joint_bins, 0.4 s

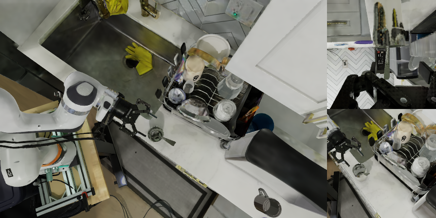R joints -4 -24 16 -160 -96 128 140, 465 -74 376, 61 -72 -33, 77 64 3, 80. Camera 473 -203 1171, 8 22 -97, 94 -34 0

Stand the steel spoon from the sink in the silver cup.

133 123 131 125 138 125 124 232
